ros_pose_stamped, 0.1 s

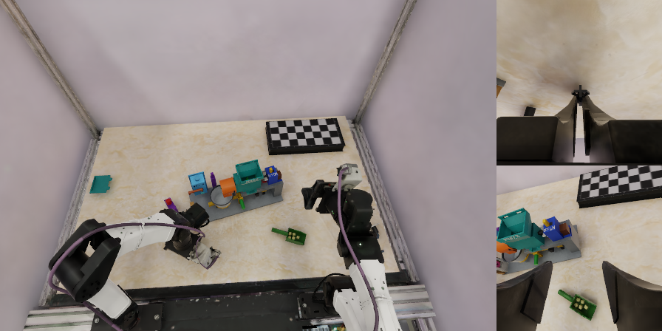R 282 -271 226, 94 20 -29, 11 -95 -30, 70. L 216 181 19, 7 8 -99, -87 49 -2, 9. Camera -131 -43 983, 56 -3 -83, -6 -100 0
right_pose: {position: {x: 0.2825, y: -0.2714, z: 0.2255}, orientation: {x: -0.803, y: 0.044, z: -0.574, w: 0.153}}
right_gripper: {position: 0.0703}
left_pose: {position: {x: 0.2161, y: 0.1810, z: 0.0186}, orientation: {x: -0.505, y: 0.862, z: 0.019, w: 0.049}}
left_gripper: {position: 0.0093}

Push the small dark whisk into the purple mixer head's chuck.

right_pose: {position: {x: 0.2826, y: -0.2714, z: 0.2256}, orientation: {x: -0.803, y: 0.044, z: -0.575, w: 0.153}}
right_gripper: {position: 0.0706}
left_pose: {position: {x: 0.2088, y: 0.1870, z: 0.0134}, orientation: {x: -0.502, y: 0.863, z: 0.030, w: 0.045}}
left_gripper: {position: 0.0000}
